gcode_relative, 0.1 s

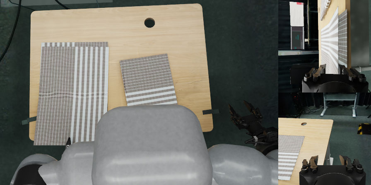R 231 -405 206, 75 20 -63, 20 -98 -7, 61. L 136 262 47, 97 -7 -25, -25 2 -97, 33. Camera 38 -21 1502, 20 -1 -98, -5 -100 0

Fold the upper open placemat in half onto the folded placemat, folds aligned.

T1 G91 G1 X0.0 Y0.0 Z0.0 A0.0 B0.0 C0.0 S60.4
T2 G91 G1 X-0.5 Y0.3 Z-0.3 A0.0 B0.0 C0.0 S31.9
